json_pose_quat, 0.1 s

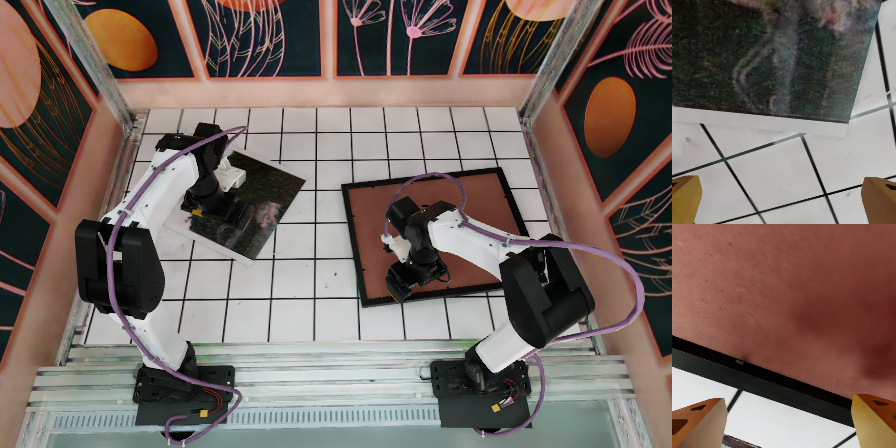R 191 -180 41, -13 2 -99, 50 -86 -8, 62. L 327 243 124, 5 -1 -100, -37 -93 -1, 78. Camera -165 1 948, 50 -1 -87, -2 -100 0
{"right": {"position": [0.191, -0.180, 0.041], "rotation": [0.028, -0.963, -0.261, 0.059], "gripper": 0.062}, "left": {"position": [0.327, 0.243, 0.124], "rotation": [0.001, 0.981, -0.190, 0.024], "gripper": 0.078}}

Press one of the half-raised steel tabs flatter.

{"right": {"position": [0.189, -0.180, 0.040], "rotation": [0.029, -0.963, -0.261, 0.064]}, "left": {"position": [0.327, 0.243, 0.125], "gripper": 0.080}}
